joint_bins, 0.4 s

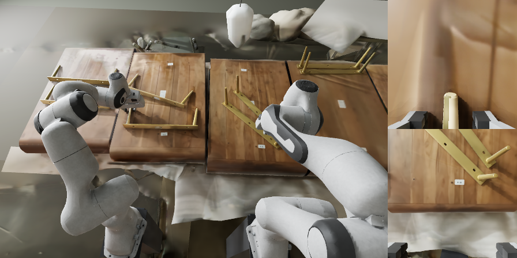R joints 1 -37 -1 -158 1 120 45, 336 -318 305, 0 2 -100, 0 -100 -2, 78. L joints 37 51 -28 -100 34 142 29, 638 436 11, 0 -3 -100, 11 -99 3, 39. Camera -182 4 1112, 54 3 -84, 5 -100 0

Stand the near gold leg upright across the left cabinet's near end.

128 128 128 128 128 128 128 254 128 128 128 128 128 127 128 0
